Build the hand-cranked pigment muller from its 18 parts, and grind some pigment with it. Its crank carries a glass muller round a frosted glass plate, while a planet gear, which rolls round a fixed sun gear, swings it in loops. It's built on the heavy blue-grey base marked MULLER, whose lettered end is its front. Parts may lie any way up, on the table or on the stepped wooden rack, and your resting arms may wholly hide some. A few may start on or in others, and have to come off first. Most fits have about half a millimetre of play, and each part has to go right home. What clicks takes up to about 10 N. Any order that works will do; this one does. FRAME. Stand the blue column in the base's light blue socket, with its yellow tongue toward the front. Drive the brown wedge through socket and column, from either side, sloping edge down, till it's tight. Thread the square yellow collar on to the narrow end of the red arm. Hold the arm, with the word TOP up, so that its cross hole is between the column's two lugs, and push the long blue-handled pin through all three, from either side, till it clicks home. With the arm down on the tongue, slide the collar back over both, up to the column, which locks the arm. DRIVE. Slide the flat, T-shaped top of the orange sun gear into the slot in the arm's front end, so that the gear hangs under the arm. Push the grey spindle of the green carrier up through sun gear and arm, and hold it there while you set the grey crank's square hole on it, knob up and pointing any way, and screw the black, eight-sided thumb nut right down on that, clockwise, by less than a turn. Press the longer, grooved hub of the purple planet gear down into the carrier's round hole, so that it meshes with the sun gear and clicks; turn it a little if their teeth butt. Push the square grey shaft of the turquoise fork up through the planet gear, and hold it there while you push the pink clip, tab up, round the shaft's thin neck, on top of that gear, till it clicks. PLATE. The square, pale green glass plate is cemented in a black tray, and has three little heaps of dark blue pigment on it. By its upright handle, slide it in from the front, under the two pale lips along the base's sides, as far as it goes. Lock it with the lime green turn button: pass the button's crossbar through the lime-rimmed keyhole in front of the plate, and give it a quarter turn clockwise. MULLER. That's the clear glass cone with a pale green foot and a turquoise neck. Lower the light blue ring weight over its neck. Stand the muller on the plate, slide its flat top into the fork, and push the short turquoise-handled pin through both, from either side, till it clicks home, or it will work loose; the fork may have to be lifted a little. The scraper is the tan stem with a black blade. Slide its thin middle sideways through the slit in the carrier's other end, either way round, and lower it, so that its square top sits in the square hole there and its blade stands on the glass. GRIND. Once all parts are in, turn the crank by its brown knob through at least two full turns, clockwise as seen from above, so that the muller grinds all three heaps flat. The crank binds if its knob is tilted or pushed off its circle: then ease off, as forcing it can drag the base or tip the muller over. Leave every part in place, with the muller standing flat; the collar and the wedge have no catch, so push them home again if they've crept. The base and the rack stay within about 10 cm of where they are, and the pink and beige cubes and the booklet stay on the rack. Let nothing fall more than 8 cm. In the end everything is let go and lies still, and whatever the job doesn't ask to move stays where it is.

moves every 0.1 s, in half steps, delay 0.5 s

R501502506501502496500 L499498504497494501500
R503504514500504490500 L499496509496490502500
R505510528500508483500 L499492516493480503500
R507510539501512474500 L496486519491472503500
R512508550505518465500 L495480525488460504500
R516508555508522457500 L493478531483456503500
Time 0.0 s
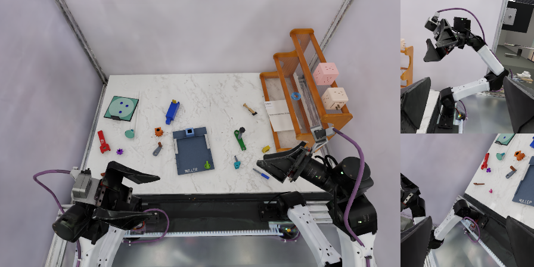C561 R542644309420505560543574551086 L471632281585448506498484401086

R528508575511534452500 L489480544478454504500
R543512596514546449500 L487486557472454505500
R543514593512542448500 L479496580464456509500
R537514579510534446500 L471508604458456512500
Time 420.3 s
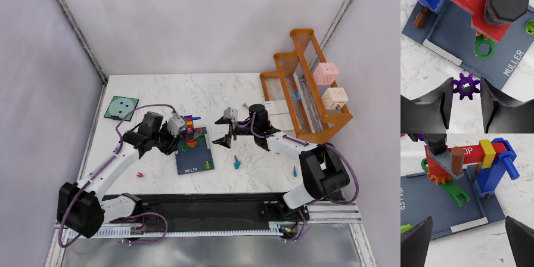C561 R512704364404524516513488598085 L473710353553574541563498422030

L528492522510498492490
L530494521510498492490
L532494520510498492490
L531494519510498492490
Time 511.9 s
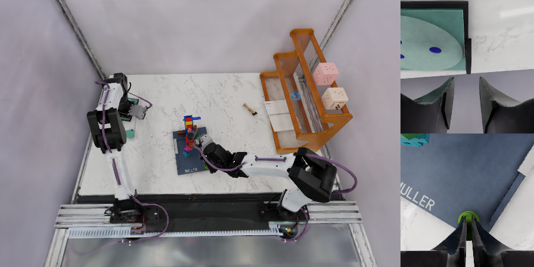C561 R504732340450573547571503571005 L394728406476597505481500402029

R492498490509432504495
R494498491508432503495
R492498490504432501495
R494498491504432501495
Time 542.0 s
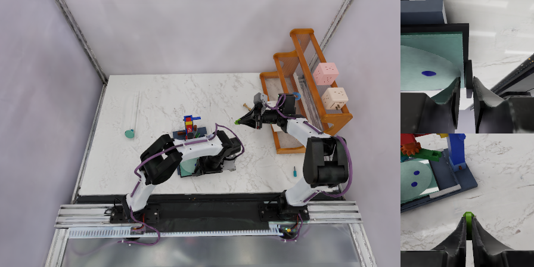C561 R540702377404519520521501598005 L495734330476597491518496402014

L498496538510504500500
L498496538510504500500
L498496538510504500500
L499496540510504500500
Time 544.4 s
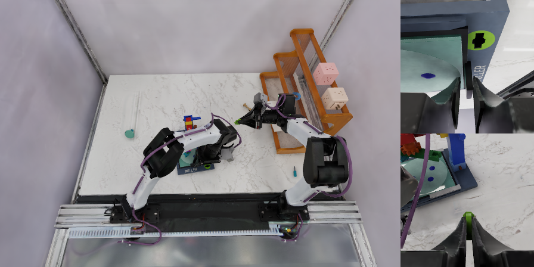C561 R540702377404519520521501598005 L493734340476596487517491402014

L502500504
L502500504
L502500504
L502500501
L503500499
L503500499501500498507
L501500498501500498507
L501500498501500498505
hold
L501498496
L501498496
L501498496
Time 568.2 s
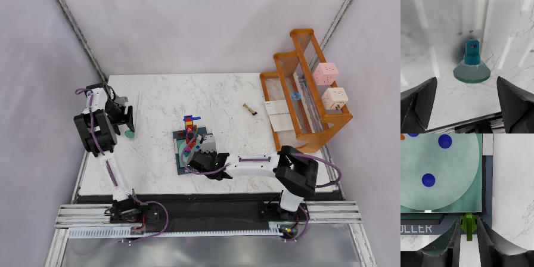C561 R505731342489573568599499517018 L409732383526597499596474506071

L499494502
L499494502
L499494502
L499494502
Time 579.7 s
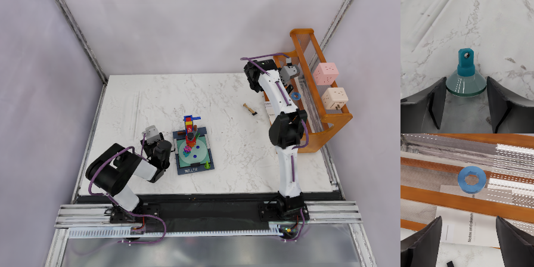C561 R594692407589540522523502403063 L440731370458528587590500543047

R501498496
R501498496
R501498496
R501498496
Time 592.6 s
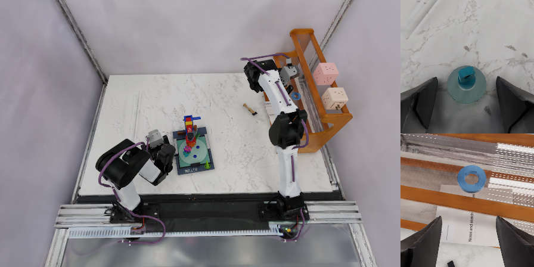C561 R594693406589540521523501403063 L442736368458527587590500544069

R516492530518500495500
R514492536521498495500
R514494539522498496500
R510492546528498498500
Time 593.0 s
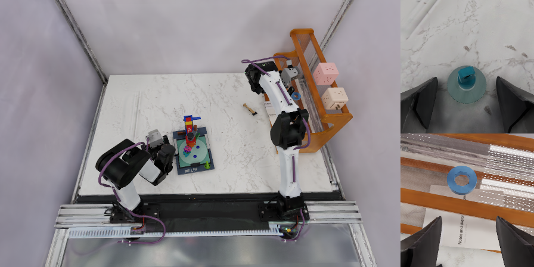C561 R597694403590540518522494403063 L442736368458527587590500544069

R509490557537500499500
R510492563542500500500
R510496566542500500500
R508496566540500501500
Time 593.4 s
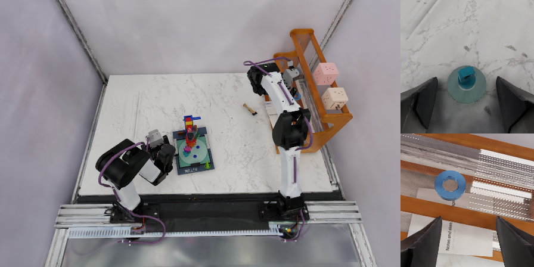C561 R600695400591538516523485404063 L442736368458527587590500544069

R506494568543500501500
R508494569543500501500
R509496567543502501500
R511498568542502502500
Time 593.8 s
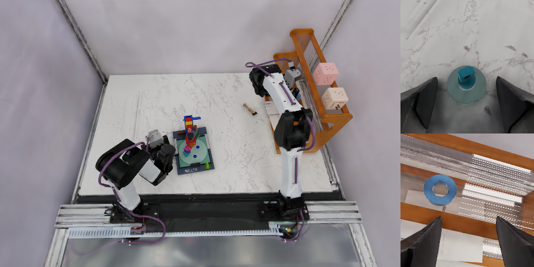C561 R602695398592536515523481404063 L442736368458527587590500544069

R512500567542502502500
R509502567542502502500
R508502566542502502500
R509502567543502505500
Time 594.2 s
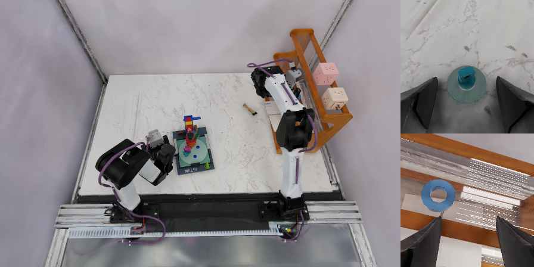C561 R604695399593534515522480405063 L442736368458527587590500544069

R508504566541502504500
R510504566541504504500
R510506566541504504500
R509506567543504505500
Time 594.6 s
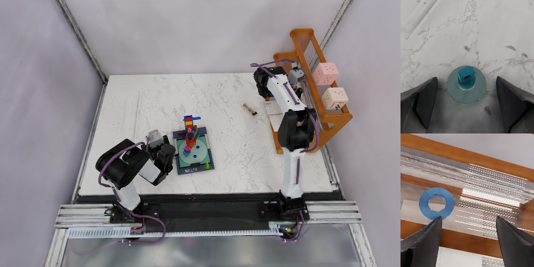C561 R607695399593533514521481404063 L442736368458527587590500544069

R510508570541504504500
R511510568541504504500
R508510569541502504500
R504510571541502504500
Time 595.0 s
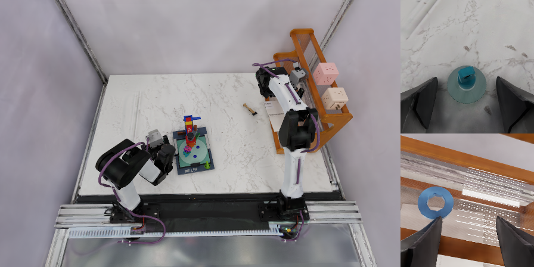C561 R609696399594533513520481404063 L442736368458527587590500544069

R501510569539500503500
R498508567539500503500
R498508567539500503500
R496508565540502506500
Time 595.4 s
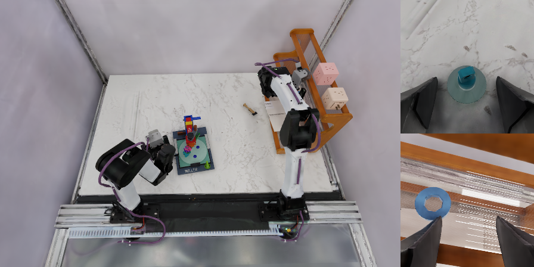C561 R611696400594533512519482403063 L442736368458527587590500544069

R495508563540502506500
R496506558537502506500
R494506557535500505500
R492506553533500506500
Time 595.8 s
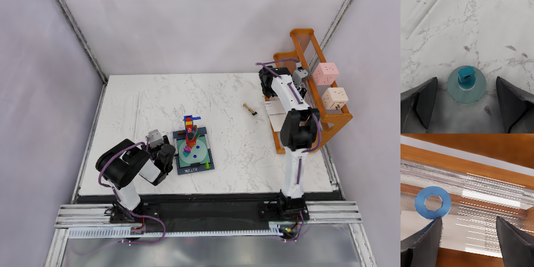C561 R612696400594532512519482403063 L442736368458527587590500544069

R493506549528500505500
R493506539524500504500
R494502533519500504500
R495500525517500504500
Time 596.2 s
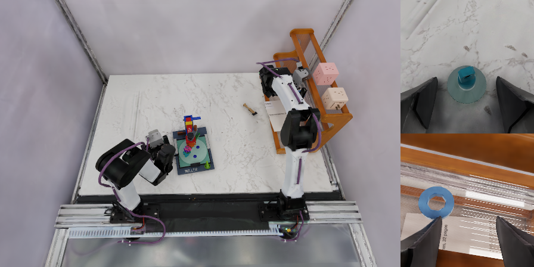C561 R612696402594532513518486403063 L442736368458527587590500544069

R495500518512500504500
R496498512509500504500
R497498508506500502500
R498498503
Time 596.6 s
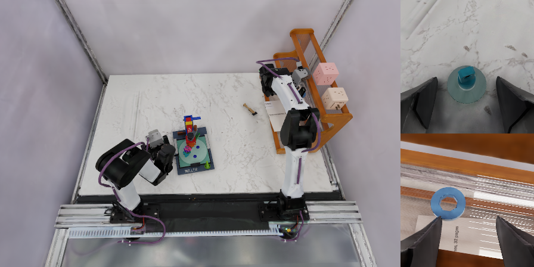C561 R612697406594531515518493402063 L442736368458527587590500544069

hold
R499496497
R499496497
R499496497
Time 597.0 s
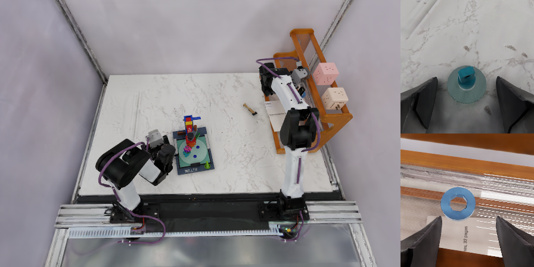C561 R611698408593532517518498402063 L442736368458527587590500544069

R499496497
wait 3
R504496501501502496500
R509494504503502492500
R515494506504504488500
R519496508503504485500
R522496510504506483500
R525498510503506482500
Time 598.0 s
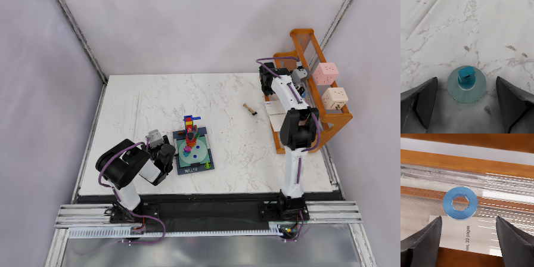C561 R611698408593532517518499402063 L442736368458527587590500544069

R526498508501506481500
R528494509503504482500
R528494509500504483500
R527498507497504483500
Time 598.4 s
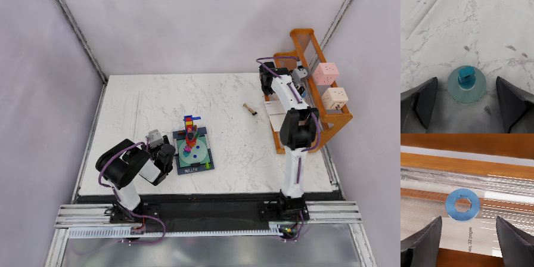C561 R612697410594530517518501402063 L442736368458527587590500544069

R520496502497504486500
R517500497496504488500
R512502494494504488500
R510504492492504490500
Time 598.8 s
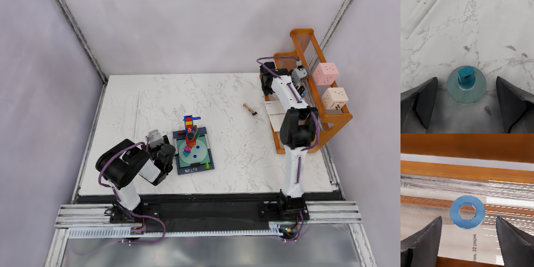C561 R614697412595525516516503401063 L442736368458527587590500544069

R510506492492502490500
R510504492494502491500
R509500494496502492500
R506496495
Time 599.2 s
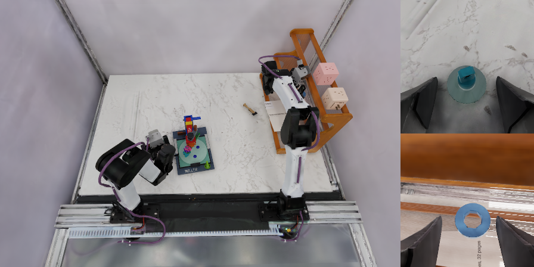C561 R615696413596523516516504401063 L442736368458527587590500544069

R505496496
R502496497
hold
hold
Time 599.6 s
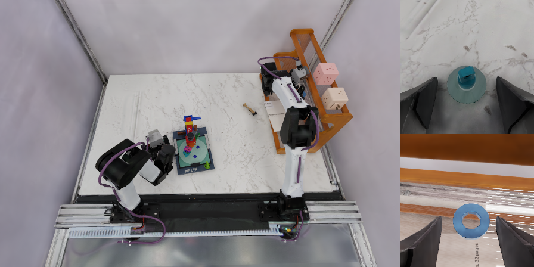C561 R616698412597520515515501401063 L442736368458527587590500544069

hold
hold
hold
hold
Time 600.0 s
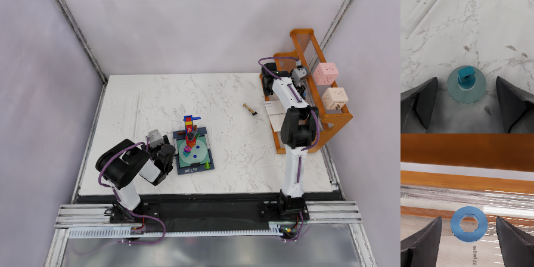C561 R617697412597520514515500401063 L442736368458527587590500544069

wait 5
R500498500502500501460
R500498500502500501460
R500498500502500501460
R500496500502500501460
R500498500502500501460
R500498500502500501460
hold
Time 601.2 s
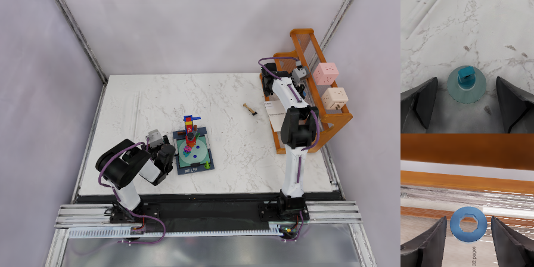C561 R617698412597519514515500401041 L442736368458527587590500544069

hold
hold
hold
R496492499 L502486497
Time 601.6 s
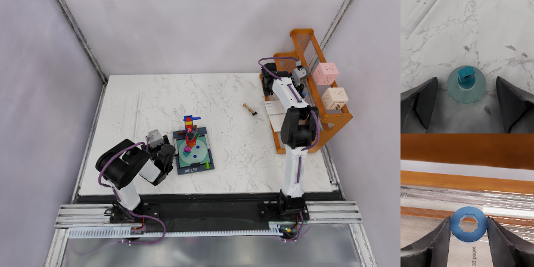C561 R617697412597519514515500401041 L442736368458527587590500544069

R491486499 L506470492
R476482496500496500490 L510446482499502502500
R465474498502492501490 L512432476
R453476497502488501490 L513428468485504507500
R443474497504486501490 L515430461475506515500
R453482497502488501490 L506454467474504516500
R449488496502484501490 L488482468466512518500
R444494493500482500490 L471512468456520521500
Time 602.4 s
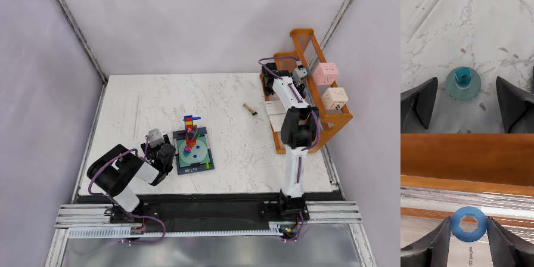C561 R616696410597520514515498401041 L445729367462526589592497540069

R432494489499476502490 L467518477453528516500
R419484497503472502490 L470508487455534508500
R416486495503468502490 L477512494457540506500
R415492492503464502490 L482516495456546504500
